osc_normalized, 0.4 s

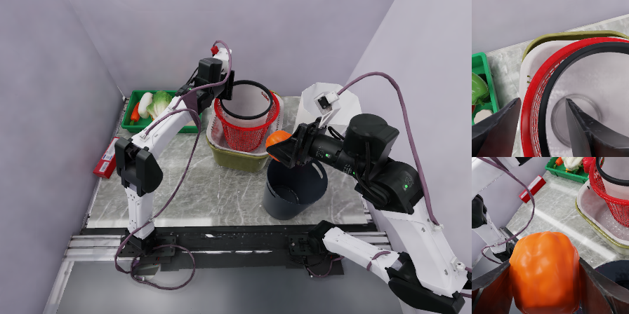R 176 -114 424, 64 73 -25, 59 -67 -45, 65. L 524 32 295, 87 -29 -40, -30 -95 2, 53. Camera -124 6 864, 51 -2 -86, -1 -100 2

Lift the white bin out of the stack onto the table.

[0.000, 0.000, 0.000, 0.000, 0.000, 0.000, 0.45, 0.001, -0.001, -0.001, 0.000, 0.000, 0.000, -0.17]
